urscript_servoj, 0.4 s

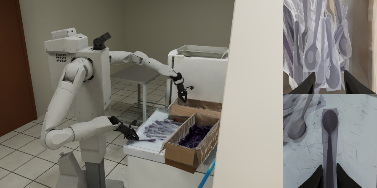R joints 12 -46 41 128 -50 -20 -50, 386 -133 19, 80 11 -59, 13 -99 -1, 20. L joints 80 58 -94 -87 119 47 -24, 699 287 162, 36 -24 -90, -18 -97 19, 41. Torso joints -168. Base. Head 6 55. Camera 692 -1643 917, -17 92 -34, 98 18 0
servoj([0.2131, -0.8107, 0.7236, 2.2296, -0.8776, -0.3411, -0.8742]) # right
rq_move(198) # right
servoj([1.3967, 1.0062, -1.6340, -1.5216, 2.0698, 0.8290, -0.4257]) # left
rq_move(139) # left
set_torso([-0.168])
set_base([0.000, 0.000, 0.0000])
set_head([0.1004, 0.9573])

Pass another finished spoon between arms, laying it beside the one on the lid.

servoj([0.2734, -0.7692, 0.6582, 2.2351, -0.8314, -0.3799, -0.8431]) # right
rq_move(192) # right
servoj([1.3537, 0.9419, -1.6532, -1.4489, 2.0251, 0.7765, -0.3934]) # left
rq_move(196) # left
set_base([0.000, 0.000, 0.0007])
set_head([0.1004, 0.9591])
